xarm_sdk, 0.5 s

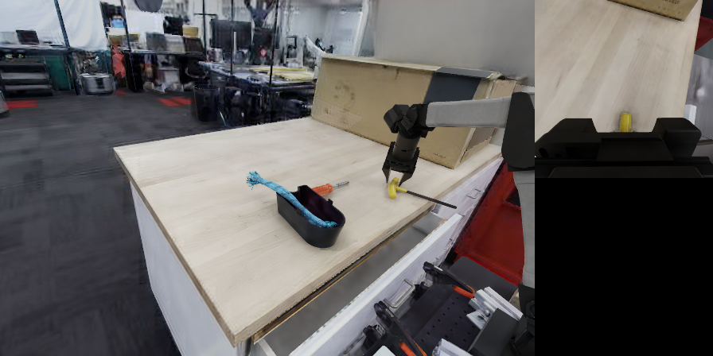R 425 -224 19, 19 -52 -83, -92 -39 3, 34. Camera 98 558 393, 69 -55 -48, -59 -80 8
arm.set_servo_cartesian([424.8, -224.0, 19.0, 178.2, -33.5, -66.1])
arm.set_gripper_position(389)

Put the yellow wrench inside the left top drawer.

arm.set_servo_cartesian([399.4, -234.6, 66.2, 187.0, -42.5, -45.3])
arm.set_gripper_position(397)
